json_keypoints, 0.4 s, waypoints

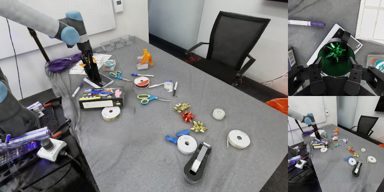R 449 194 135, 0 0 -100, 62 79 0, 52. Camera 271 -718 617, 39 62 -68, 82 -57 -5
{"arm": {"points": [448.8, 194.1, 255.3, 426.5, 165.3, 135.5, 470.8, 221.9, 135.2]}}

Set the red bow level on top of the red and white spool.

{"arm": {"points": [451.7, 186.7, 297.1, 429.6, 157.9, 177.2, 473.7, 214.7, 176.9]}}
